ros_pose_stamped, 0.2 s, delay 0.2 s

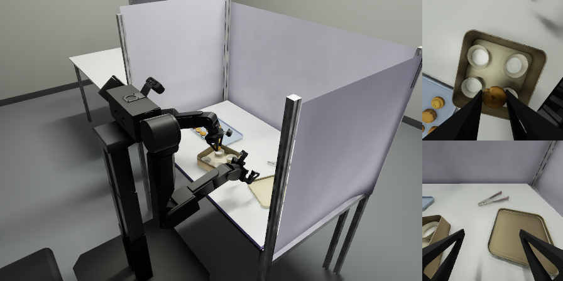R 446 -225 106, 94 0 -35, 0 -100 0, 99. L 433 22 98, 13 -23 -96, -87 -50 0, 40. Camera -396 -1059 1075, 49 67 -56, 81 -59 0
right_pose: {position: {x: 0.4458, y: -0.2252, z: 0.1061}, orientation: {x: -0.823, y: 0.001, z: -0.569, w: 0.002}}
right_gripper: {position: 0.0993}
left_pose: {position: {x: 0.4332, y: 0.0223, z: 0.0977}, orientation: {x: 0.857, y: -0.497, z: 0.115, w: 0.070}}
left_gripper: {position: 0.0400}

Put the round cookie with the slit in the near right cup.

right_pose: {position: {x: 0.4465, y: -0.2273, z: 0.1071}, orientation: {x: -0.823, y: 0.001, z: -0.569, w: 0.002}}
left_pose: {position: {x: 0.4149, y: -0.0210, z: 0.1018}, orientation: {x: 0.843, y: -0.526, z: 0.099, w: 0.060}}
left_gripper: {position: 0.0380}
